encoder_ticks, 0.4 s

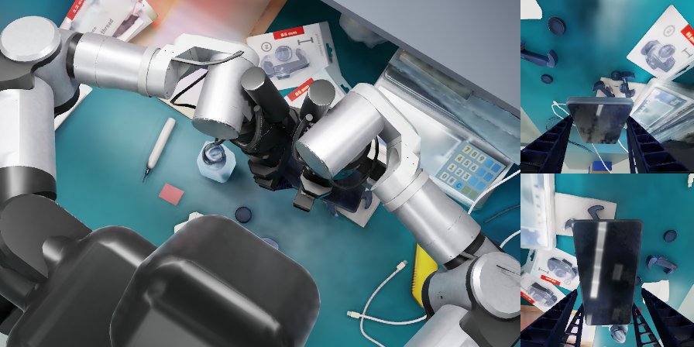R joints -79 -31 59 -95 -75 95 67, 344 -1 172, 0 0 -100, -98 -18 0, 90. L joints -60 54 -53 -115 77 71 -80, 340 34 167, 6 -36 -93, 98 18 0, 74. Camera 87 -59 1286, 18 12 -98, 55 -84 0
1145,1697,2718,970,1191,3124,2815,90,1363,2665,1445,739,2920,2854,1134,74

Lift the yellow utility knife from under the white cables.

1149,1644,2697,937,1165,3138,2796,91,1395,2724,1463,711,2946,2838,1170,33
